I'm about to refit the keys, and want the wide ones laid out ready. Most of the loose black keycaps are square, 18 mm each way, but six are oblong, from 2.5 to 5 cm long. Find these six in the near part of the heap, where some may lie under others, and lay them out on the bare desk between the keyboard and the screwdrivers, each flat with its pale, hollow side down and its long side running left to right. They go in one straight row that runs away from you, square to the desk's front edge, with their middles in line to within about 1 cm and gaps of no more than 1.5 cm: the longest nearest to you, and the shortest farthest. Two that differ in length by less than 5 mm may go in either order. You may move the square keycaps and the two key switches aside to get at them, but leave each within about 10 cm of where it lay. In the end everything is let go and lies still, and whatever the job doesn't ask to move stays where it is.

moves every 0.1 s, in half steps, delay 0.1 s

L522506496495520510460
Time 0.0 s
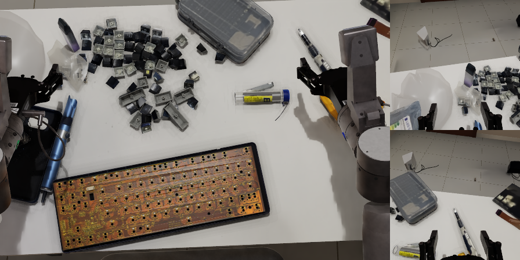C575 R556740348487559579599499516070e573730222 L435738344507558581600501491071e409725219

L543510491489542521460
L547510491488550527468
L545508491488550527487
L546510493488550527500e409412575
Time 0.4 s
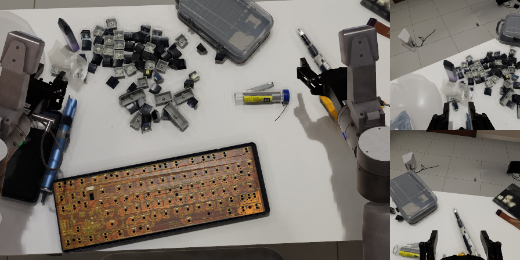C575 R556740348487559579599499516070e573730222 L444741342521566572592511463028e397717225

L544508493488550527500e422406582
L542508495490550529500
L544506495490550529500
L548508495488550527500
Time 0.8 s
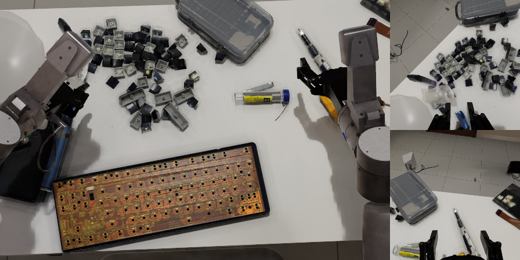C575 R556740348487559579599499516070e573730222 L455743339532577555569521431026e384701240

L546506497490550527500
L546504497490550525500
L548506495488550525500
L548506497490550527500
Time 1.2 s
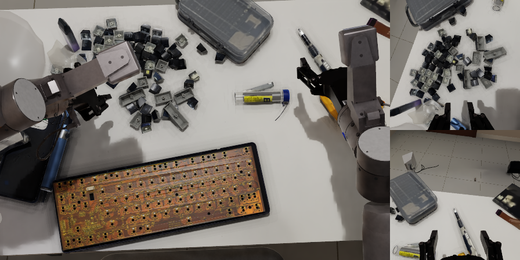C575 R556740348487559579599499516070e573730222 L465746337534587535535523409026e384690257

L548506499490550527500
L550506496490550525500
L548506497490550525500
L548508495488550525500
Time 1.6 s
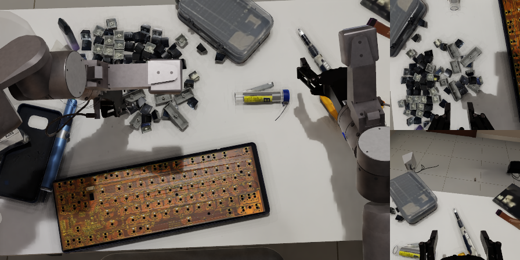C575 R556740348487559579599499516070e573730222 L475748334527595516497517402026e393680274

L550508496488550525500e580438576
L550510496490550527500e589434572
L544510499490550529500
L544512497490550527500
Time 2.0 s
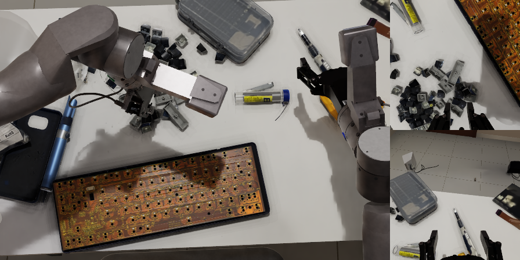C575 R556740348487559579599499516070e573730222 L485751332512599499459504409026e409670288

L548512497490550525500
L544512495490544523500e612460530
L540514497491538521500e614450522
L517516507497524516500
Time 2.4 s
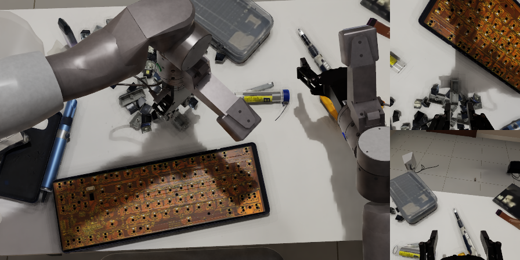C575 R556740348487559579599499516070e573730222 L494754329494599489432488428026e429664296

L507520508501512508500
L500514504
L502508498e512490501
Le508486501
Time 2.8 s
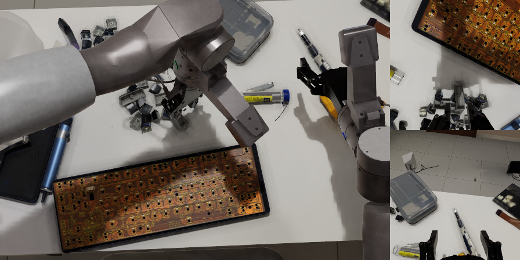C575 R556740348487559579599499516070e573730222 L496756330488599489427483434026e438662297

L496498504
hold
hold
hold
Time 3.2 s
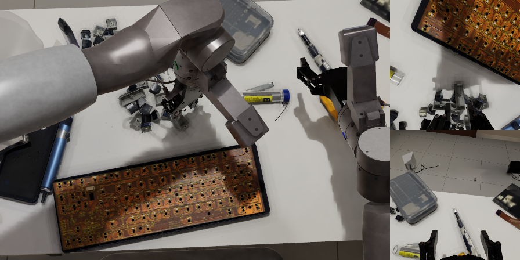C575 R556740348487559579599499516070e573730222 L496756330488599489427483434026e439660297

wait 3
L496518496502498498500
L494534494504496496500
L491530491
L493526490e506492500
L496524494e510488501
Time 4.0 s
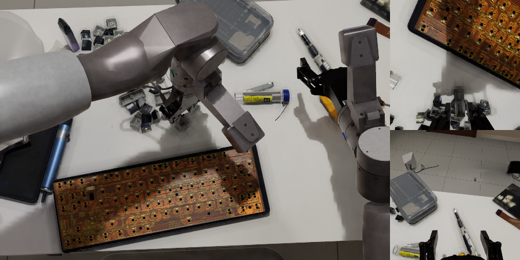C575 R556740348487559579599499516070e573730222 L496761329490599490427486433026e437662297

L492520501
L496516500
L498518498
L498518496
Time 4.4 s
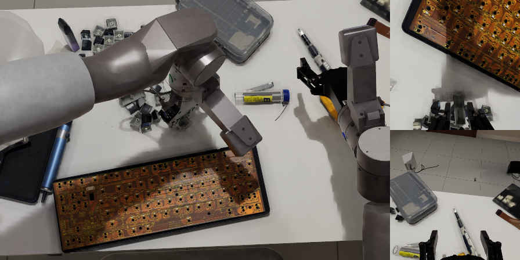C575 R556740348487559579599499516070e573730222 L495765329490599491427486433026e439661297

L498516496
L500516498e508496499
L500516498e508494501
L496506502
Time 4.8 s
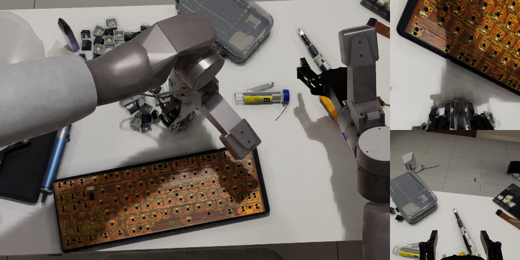C575 R556740348487559579599499516070e573730222 L495768328490599490427486433026e439662297

hold
L498500500502500500485
L500500500502500500485
L498500500500500500491
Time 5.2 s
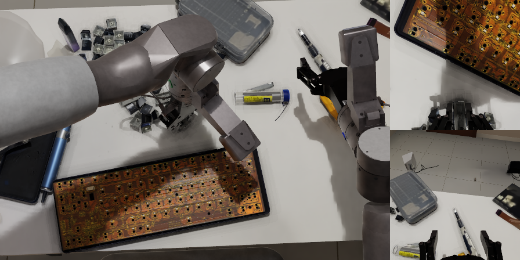C575 R556740348487559579599499516070e573730222 L495768328490599491427486433018e440661297

L498500502500500500495
L498500500500500500495
L500500500500500500495
L500500500500500500505
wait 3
R495494486517486489500 L506468502498498496500
R488490473537472479500 L512436501497498492500
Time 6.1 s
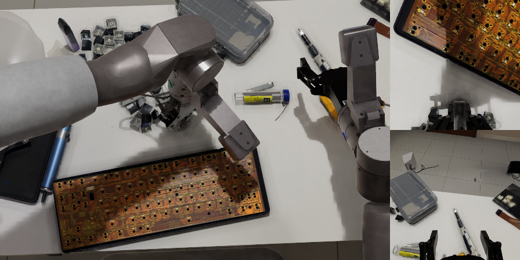C575 R556739348487557581598497518070e575729219 L494767328490599490427486433016e439661297

R487502455540468473500 L526426500492492473500
R487508453538468473500 L535434489483488457500
R485506453536468473500 L531446488480486449500
R491508455536468473500 L535454483480486449500
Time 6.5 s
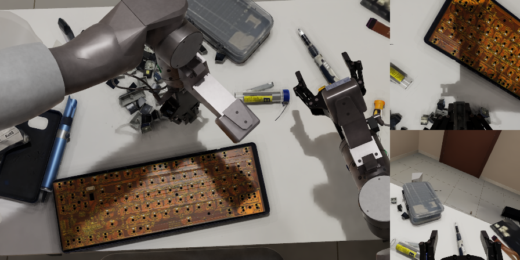C575 R552735342475532591590472534070e586721204 L500754327512598482430496429016e429657296

R491508457538468473500 L532462478478484449500e435518483
R493508460538470473500 L535462479478486449500e443524482
R491506461538470473500 L527466482481486453500
R491502463540470473500 L531466480478484451500
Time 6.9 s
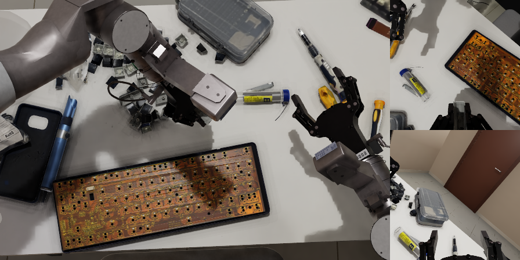C575 R549733334457510590573445541070e595713197 L507745323548583471438509422016e416662292

R491502465540470475500 L530466478478486449500
R492500467540468475500 L531468480478486449500
R492496467540468475500 L531468480478486451500
R494494468542470475500 L531470482478486451500
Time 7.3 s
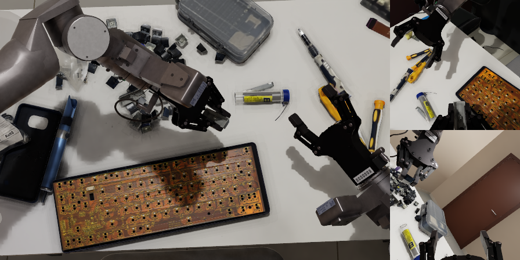C575 R546732326437493578551421534070e599711200 L514737319576555467451517415016e408672288

R492492471542470475500 L531470482478484451500
R492490473542470475500 L529470482476484452500
R490488473542470477500 L529468480476486450500
R488486475542472477500e530494548 L531470480478486449500e508580467
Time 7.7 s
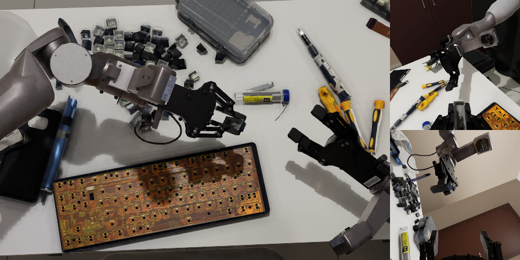C575 R542731317419486557528406517070e600714206 L521729316593520470466519408016e405684283

R486484475544472477500e554474554 L529476480479488457500e514574469
R479492465542466473500 L525476484481488461500
R474492476535472479500 L519482489486490471500
R471490486531478482500e540470549 L515490491488494479500
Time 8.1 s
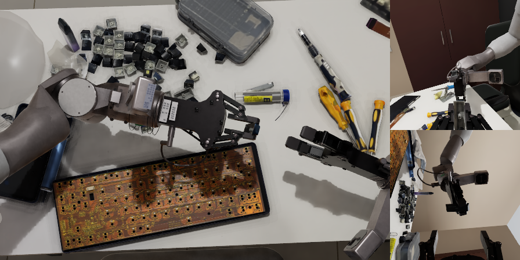C575 R539728311407486533511401491070e607711216 L526723312597488477479515403016e408696278

R468492496517488491500e529476536 L508494495495496488500
R468494502506494496500
R480498501
R494496500
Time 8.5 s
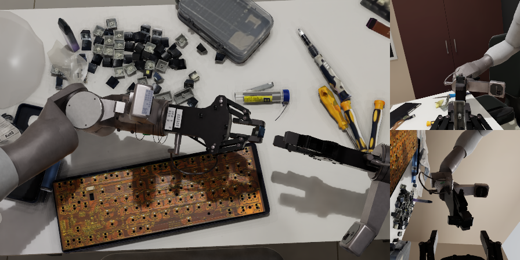C575 R533727310404489525506402481070e611708222 L527722311596480480482513403016e409700276

hold
hold
R484494503500500500492
R472492504500500500492
R476490502500500502494
